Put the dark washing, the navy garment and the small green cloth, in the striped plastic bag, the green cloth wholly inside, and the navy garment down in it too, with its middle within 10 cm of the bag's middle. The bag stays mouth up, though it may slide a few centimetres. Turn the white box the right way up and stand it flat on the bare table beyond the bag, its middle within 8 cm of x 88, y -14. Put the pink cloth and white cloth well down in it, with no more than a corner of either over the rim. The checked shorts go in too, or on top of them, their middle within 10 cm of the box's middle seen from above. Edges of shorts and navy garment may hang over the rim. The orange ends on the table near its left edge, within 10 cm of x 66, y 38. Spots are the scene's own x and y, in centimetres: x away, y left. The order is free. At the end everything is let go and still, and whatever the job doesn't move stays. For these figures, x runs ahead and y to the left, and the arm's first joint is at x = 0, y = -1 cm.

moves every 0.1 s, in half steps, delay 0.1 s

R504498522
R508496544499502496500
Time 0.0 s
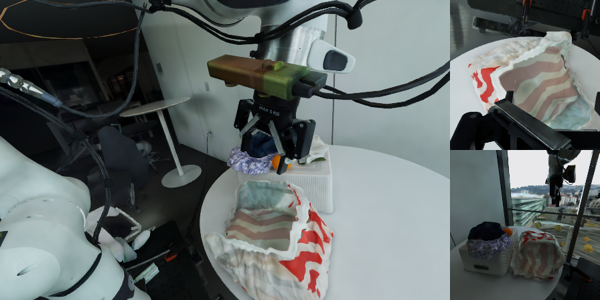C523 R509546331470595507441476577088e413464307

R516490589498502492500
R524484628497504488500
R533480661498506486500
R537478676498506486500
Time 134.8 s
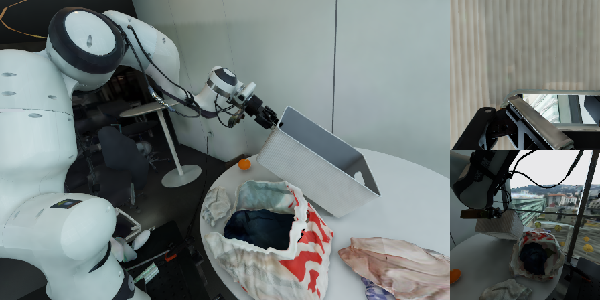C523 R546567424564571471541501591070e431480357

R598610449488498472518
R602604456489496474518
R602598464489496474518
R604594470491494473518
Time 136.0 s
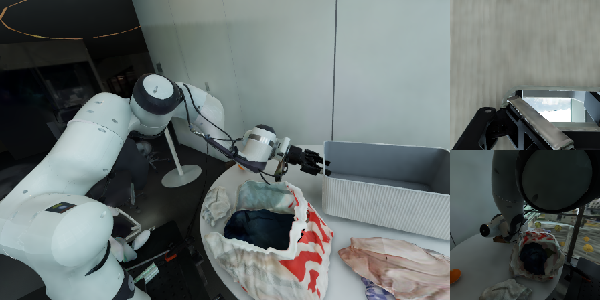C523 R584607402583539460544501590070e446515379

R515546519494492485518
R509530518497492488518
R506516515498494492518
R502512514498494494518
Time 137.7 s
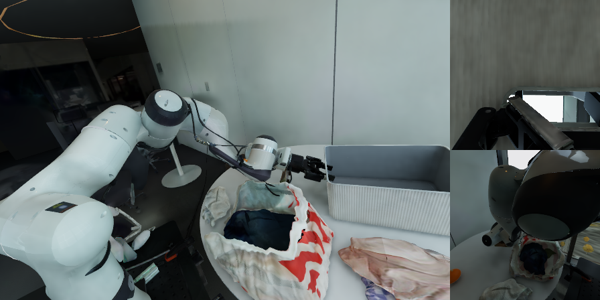C523 R588613404587530461540501592070e447525383

hold
R481494505499500502479
R465488509499500502489
R446480515
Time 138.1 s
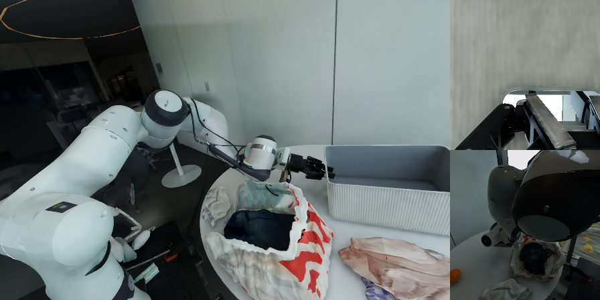C523 R587613406588530462540499592043e446525383

R500500500500500500500
R500500500500500500500
R509502487
R508502490
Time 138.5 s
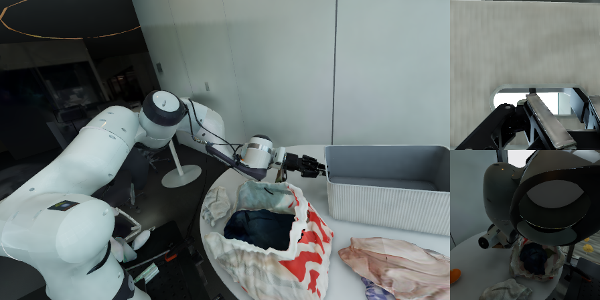C523 R585612410589529464538498592042e444525384

R453478496498504507500
R399454502494506510500
R369416515499500527500
R352384519502494545500
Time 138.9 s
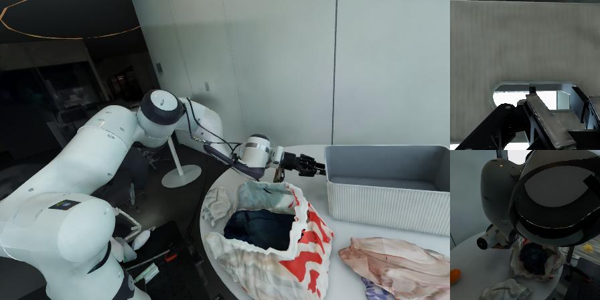C523 R581610413589529465537498593042e442522384

R365360505506484567500
R380354487509478587500
R376372478505464596500
R366386478504452598500
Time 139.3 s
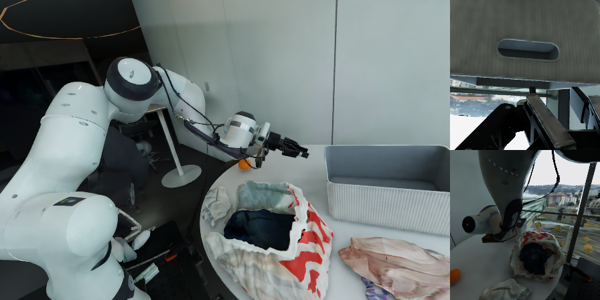C523 R567591419582548471531505595042e435499374

R341412481499440589540
R322434486493430581540
R303466485487420568540
R294488481485414558532
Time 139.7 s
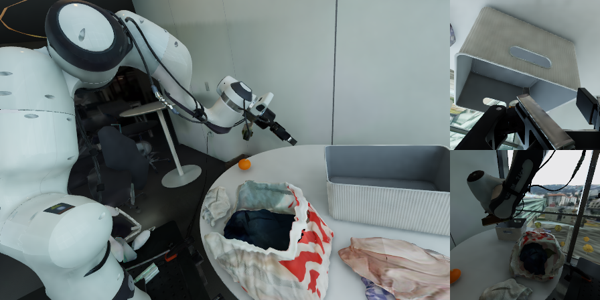C523 R551577418562578487502515599060e434478351

R290504474483412550523
R289510470481410546513
R292510467482408542500
R294508466482408540500
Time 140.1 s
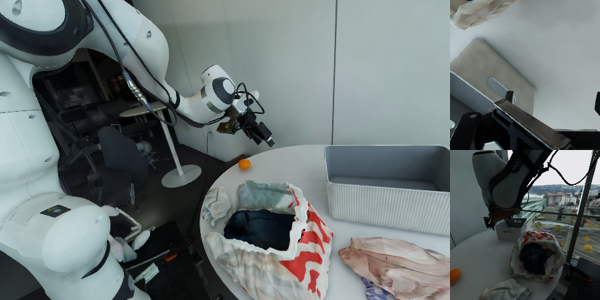C523 R525577418544590500458521589088e428469336

R297506464482408540500
R297506462482410540500
R296504464482410540500
R294504466482410540500
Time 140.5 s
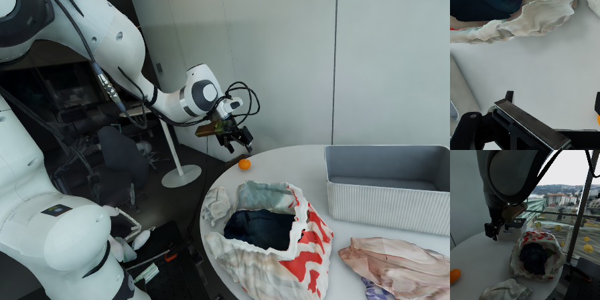C523 R500579416526596505422518560088e421465325

R305502468481414538500
R316502469483418538500
R354500473489434530500
R386498477494450524500
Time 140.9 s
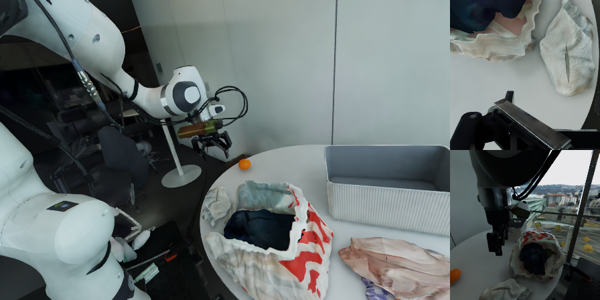C523 R475581413509600501403508524088e418464318

R426496479498468517500
R449494481500480515500
R462494483501488512500
R465492485503492512500
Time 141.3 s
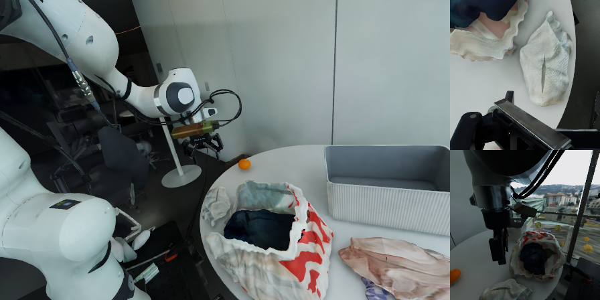C523 R467581412504600498401504509088e417464317

R467492486503492510500
R467492486503492510500
R472492489502494508500
R479494491502496506500
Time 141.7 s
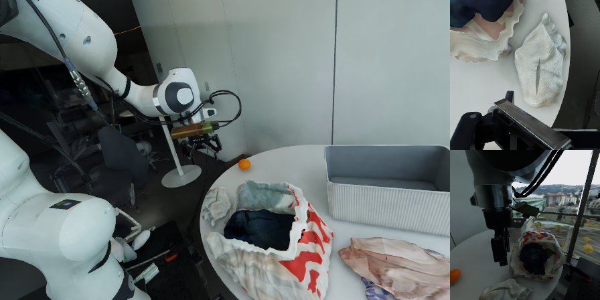C523 R465581411501600499400501507088e416464315

R488496495
R496500499
hold
R503504503
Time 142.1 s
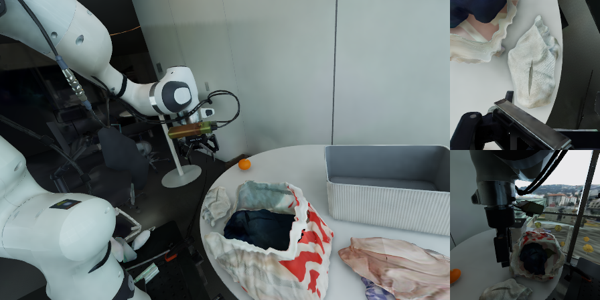C523 R463580410499600499400499506088e416464313

R503504503
R503504503
R503504503
R503504503
R503502503
R503502503
R503502505
R503500505
R503498505
